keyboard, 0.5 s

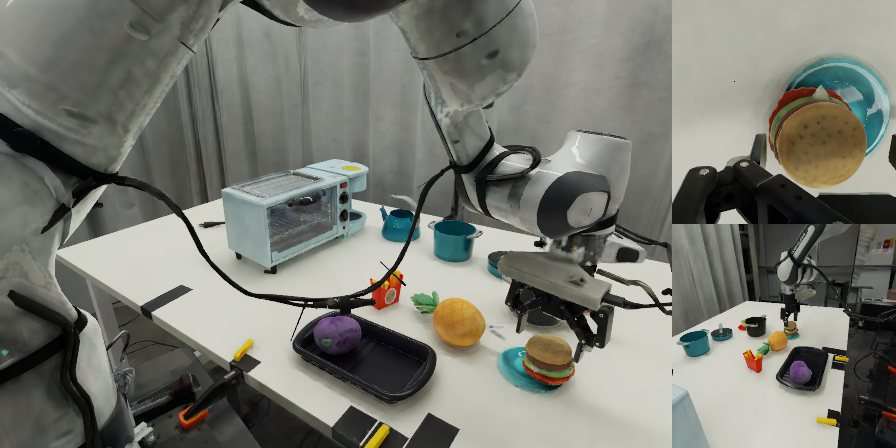R 339 431 522, -2 100 0, -63 -1 78, 88. Camera 494, -1 37 93, 100 2 0

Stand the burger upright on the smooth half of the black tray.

> f8
